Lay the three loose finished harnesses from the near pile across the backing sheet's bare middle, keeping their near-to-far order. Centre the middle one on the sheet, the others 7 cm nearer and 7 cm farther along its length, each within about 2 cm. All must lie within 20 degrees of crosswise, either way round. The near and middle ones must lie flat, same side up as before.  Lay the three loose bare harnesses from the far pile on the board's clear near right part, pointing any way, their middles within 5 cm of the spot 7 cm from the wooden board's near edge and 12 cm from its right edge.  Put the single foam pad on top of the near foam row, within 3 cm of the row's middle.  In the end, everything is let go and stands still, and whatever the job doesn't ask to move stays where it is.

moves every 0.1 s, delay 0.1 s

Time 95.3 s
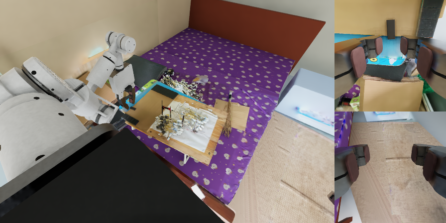C550 R702706280554568550568500427101e592647162 L435698428500600500447500415051e411626361 E545550

hold
hold
hold
hold
hold
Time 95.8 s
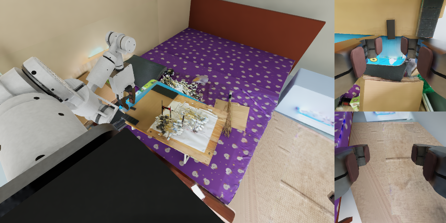C550 R702706280554568550568500427101e592647162 L435698428500600500447500415051e411626361 E545550

hold
hold
hold
hold
hold
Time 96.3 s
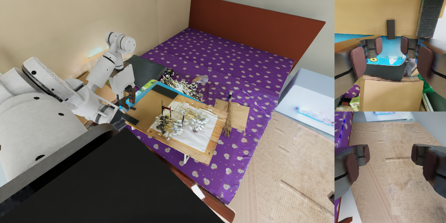C550 R702706280554568550568500427101e592647162 L435698428500600500447500415050e411626361 E545550

hold
hold
hold
hold
hold
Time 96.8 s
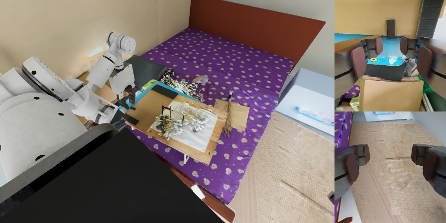C550 R702706280554568550568500427101e592647162 L435698428500600500447500415049e411626361 E545550

hold
hold
hold
hold
hold
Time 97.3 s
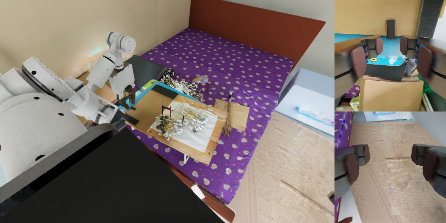C550 R702706280554568550568500427101e592647162 L435698428500600500447500415050e411626361 E545550

hold
hold
hold
hold
hold
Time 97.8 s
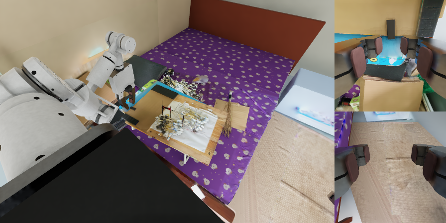C550 R702706280554568550568500427101e592647162 L435698428500600500447500415051e411626361 E545550

hold
hold
hold
hold
hold
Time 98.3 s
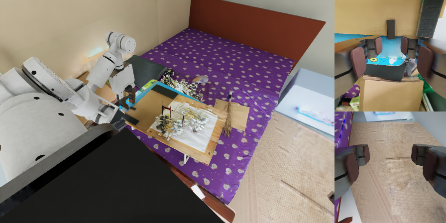C550 R702706280554568550568500427101e592647162 L435698428500600500447500415051e411626361 E545550

hold
hold
hold
hold
hold
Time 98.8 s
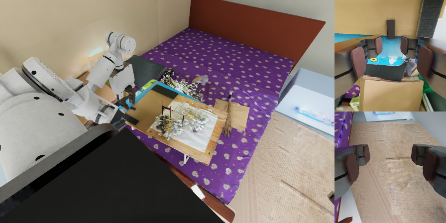C550 R702706280554568550568500427101e592647162 L435698428500600500447500415050e411626361 E545550

hold
hold
hold
hold
L515500495500501500491
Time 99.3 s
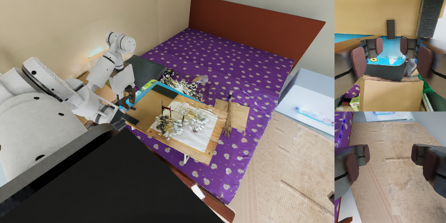C550 R702706280554568550568500427101e592647162 L435698428500600500447500415049e412626361 E545550

L529501489500501499492
L537501486500501498488
L541501485499502498488
L527507491499502499495
L511512497
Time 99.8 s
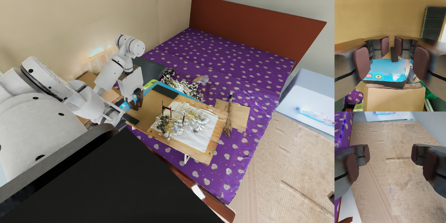C550 R702706280554568550568500427101e592647162 L451699422502600499444500417022e418629359 E545550

L502509499500500500505
L499505500
L499502501e505502498
Le506501499
hold
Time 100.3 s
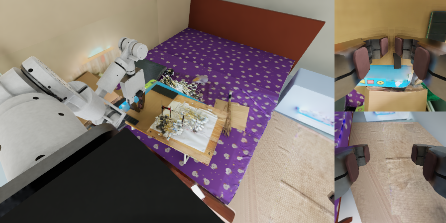C550 R702706280554568550568500427101e592647162 L452702422502600499444500417025e420630358 E545550

hold
hold
hold
hold
hold
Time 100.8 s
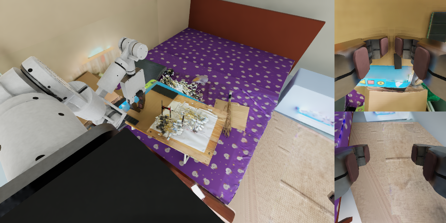C550 R702706280554568550568500427101e592647162 L452702422502600499444500417025e420630358 E545550

hold
hold
hold
hold
hold
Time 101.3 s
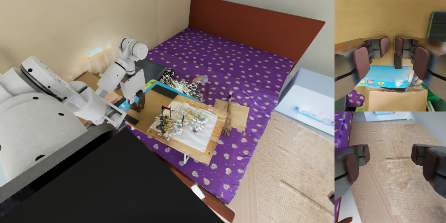C550 R702706280554568550568500427101e592647162 L452702422502600499444500417025e420630358 E545550

hold
hold
hold
hold
hold
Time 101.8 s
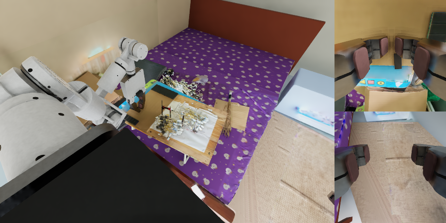C550 R702706280554568550568500427101e592647162 L452702422502600499444500417025e420630358 E545550

hold
hold
hold
hold
hold
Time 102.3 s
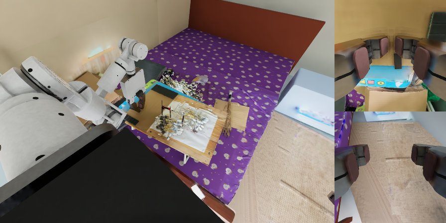C550 R702706280554568550568500427101e592647162 L452702422502600499444500417025e420630358 E545550

hold
hold
hold
hold
hold
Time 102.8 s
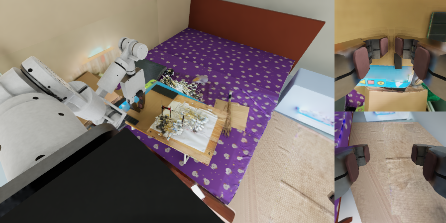C550 R702706280554568550568500427101e592647162 L452702422502600499444500417025e420630358 E545550

hold
hold
hold
hold
hold
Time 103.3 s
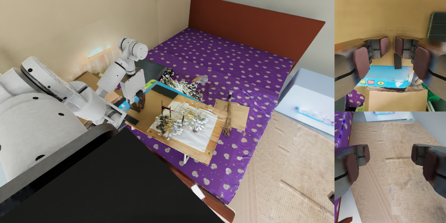C550 R702706280554568550568500427101e592647162 L452702422502600499444500417025e420630358 E545550

hold
hold
hold
hold
hold
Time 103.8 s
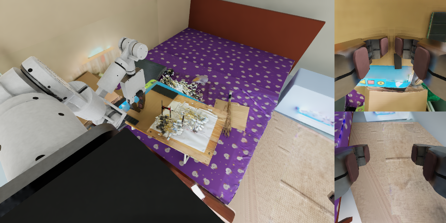C550 R702706280554568550568500427101e592647162 L452702422502600499444500417024e420630358 E545550

hold
hold
hold
hold
hold
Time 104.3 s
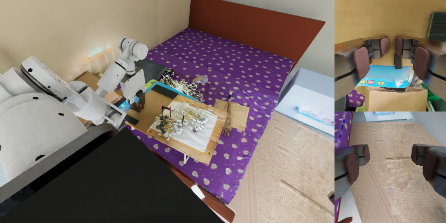C550 R702706280554568550568500427101e592647162 L452702422502600499444500417024e420630358 E545550

hold
hold
hold
hold
hold
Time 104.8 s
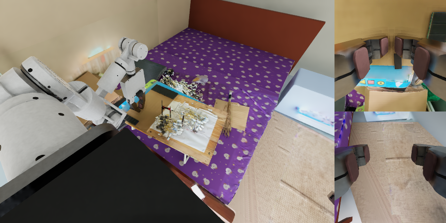C550 R702706280554568550568500427101e592647162 L452702422502600499444500417024e420630358 E545550

hold
hold
hold
hold
hold
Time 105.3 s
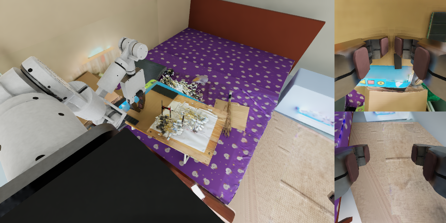C550 R702706280554568550568500427101e592647162 L452702422502600499444500417024e420630358 E545550

hold
hold
hold
hold
hold
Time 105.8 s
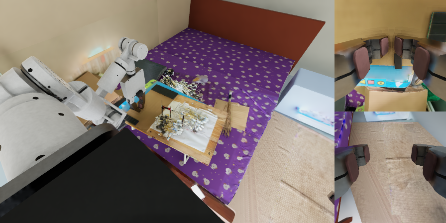C550 R702706280554568550568500427101e592647162 L452702422502600499444500417024e420630358 E545550

L499500500
L498500500
L497500500
L497500500
L497500501
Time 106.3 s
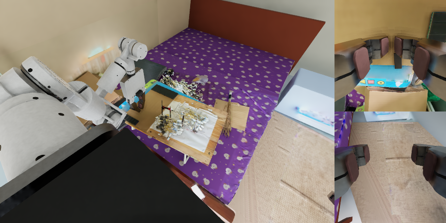C550 R702706280554568550568500427101e592647162 L452702422503600499444501417023e420630358 E545550

L497501501
L498501500e506502498
L498500500e507502498
L498501500
L498500501
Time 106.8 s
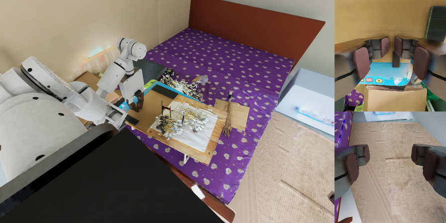C550 R702706280554568550568500427101e592647162 L450703422502600499444500417023e421631357 E545550

L498500501
L498500501
hold
L500500500
hold
hold
hold
L500499500
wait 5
L499499501
L498499501
L498500501
hold
L498500501
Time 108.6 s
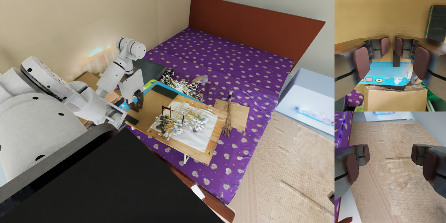C550 R702706280554568550568500427101e592647162 L449702422502600499444500417024e421630357 E545550

L498500502
L498500501
Le506501499
Le506501499
hold
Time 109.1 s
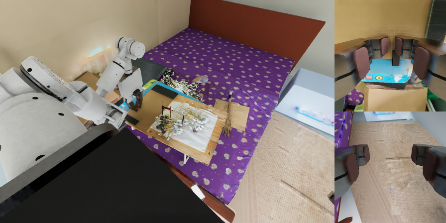C550 R702706280554568550568500427101e592647162 L448702423502600499445500417024e421630358 E545550

hold
hold
hold
L498498497500499500518
L496497494500498500518
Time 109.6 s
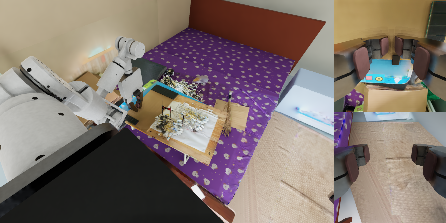C550 R702706280554568550568500427101e592647162 L448702423502600499444500417031e422631357 E545550

L495498496500498500507
L494500497
L493500500
L494500503
L495500504
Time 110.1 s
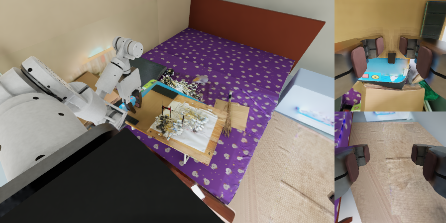C550 R702706280554568550568500427101e592647162 L446701422503600499446500416045e421631356 E545550

L495500503e505499501
L495500503e506500500
L497500502
L497500502
L497500502
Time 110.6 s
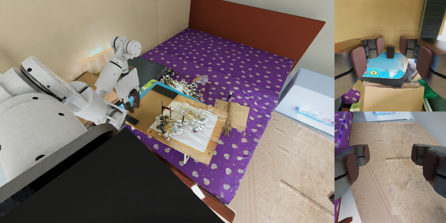C550 R702706280554568550568500427101e592647162 L442701423502600499447500415045e421631357 E545550

L497500502
L498500501
L498500501
L498499502
L498500501
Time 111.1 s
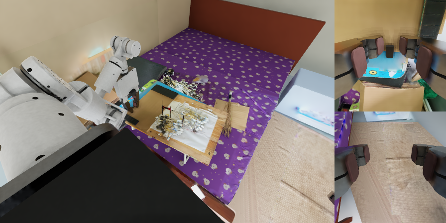C550 R702706280554568550568500427101e592647162 L442702423502600498446499416044e421631357 E545550

L498500501
L498500501e506500500
L497500502e507500500
L499499502
L499500501
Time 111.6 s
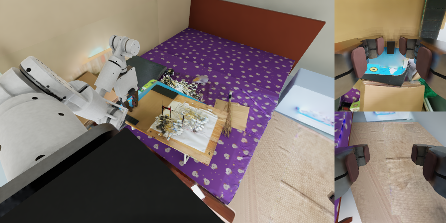C550 R702706280554568550568500427101e592647162 L440701425502600499446500416043e422630357 E545550

L498500501
L498500501
L498500501
hold
hold
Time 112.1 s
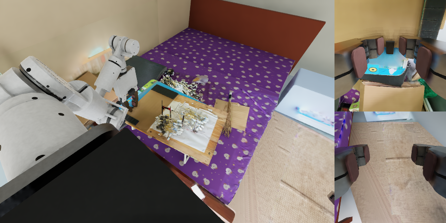C550 R702706280554568550568500427101e592647162 L440702424502600498446499416044e422630357 E545550

hold
hold
hold
hold
hold
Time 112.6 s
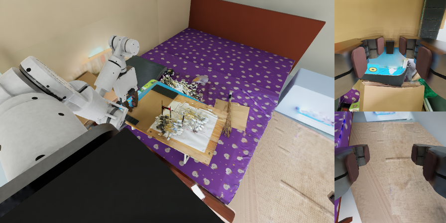C550 R702706280554568550568500427101e592647162 L439702424502600498446499416044e422630357 E545550

hold
hold
hold
hold
hold
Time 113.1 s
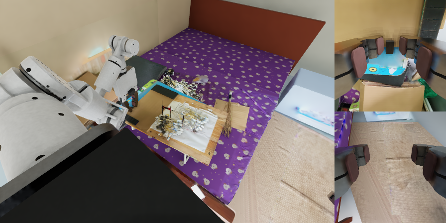C550 R702706280554568550568500427101e592647162 L439702424502600498446499416045e422630357 E545550

hold
hold
hold
hold
hold
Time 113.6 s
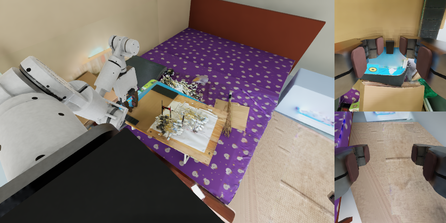C550 R702706280554568550568500427101e592647162 L439702424502600498446499416045e422630357 E545550

hold
hold
hold
hold
hold
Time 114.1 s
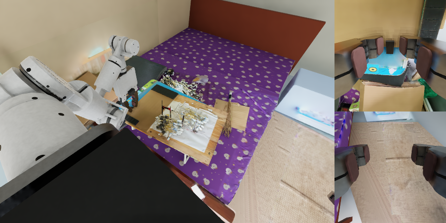C550 R702706280554568550568500427101e592647162 L439702424502600498446499416044e422630357 E545550

hold
hold
hold
hold
hold
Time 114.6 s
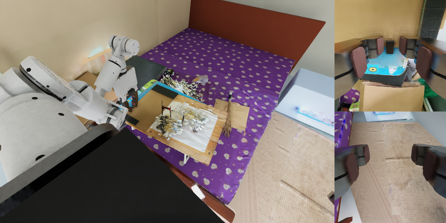C550 R702706280554568550568500427101e592647162 L439702424502600498446499416044e422630357 E545550

hold
hold
hold
hold
hold
